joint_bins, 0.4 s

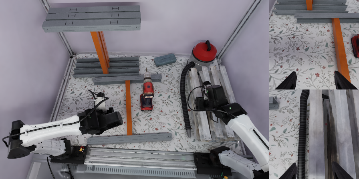R joints 20 64 52 -44 12 13, 283 -329 175, 59 -1 -81, 6 -100 5, 63. L joints -70 78 65 -64 -42 -72, 195 193 197, 70 8 -71, 11 -99 0, 63. Camera -99 15 955, 49 3 -87, 5 -100 -1

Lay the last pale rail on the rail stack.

171 110 118 143 166 152 176 128 128 128 128 128 128 176
